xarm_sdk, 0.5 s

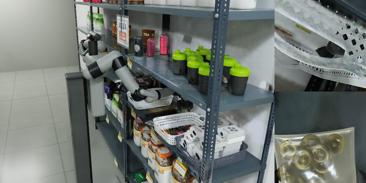R 593 -173 38, 20 32 -93, 97 -23 12, 58. L 237 172 116, 78 -3 -63, -30 86 -41, 89. Camera -354 -1634 815, 35 87 -34, 93 -37 0
right.set_servo_cartesian([592.9, -173.0, 38.1, 172.4, -20.9, 79.3])
right.set_gripper_position(551)
left.set_servo_cartesian([237.4, 172.4, 116.4, -147.2, 41.4, -138.1])
left.set_gripper_position(843)

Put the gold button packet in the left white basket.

right.set_servo_cartesian([556.2, -109.4, 90.4, 155.1, -24.9, 93.7])
right.set_gripper_position(346)
